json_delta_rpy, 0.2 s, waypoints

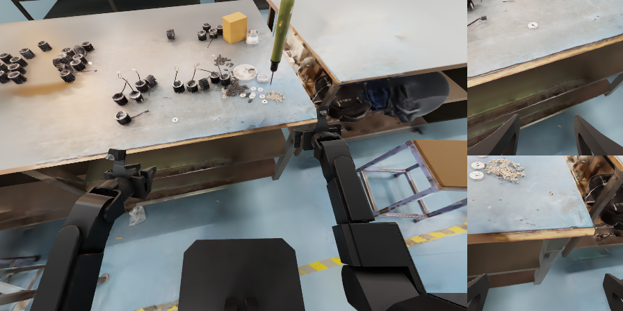R 609 -259 65, 84 -6 -54, 2 -99 14, 99. L 450 283 102, 82 -16 -55, -19 -98 0, 48. Base. Camera 220 21 572, 50 0 -87, -2 -100 -1

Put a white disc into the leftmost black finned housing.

{"left": {"position": {"x": 0.1, "y": -0.1, "z": 0.0}, "rotation": {"roll": 0.0, "pitch": 0.1, "yaw": 0.0}, "grip": 0.47}, "base": {"forward": 9.5, "left": 4.3, "turn_left": -0.4}}
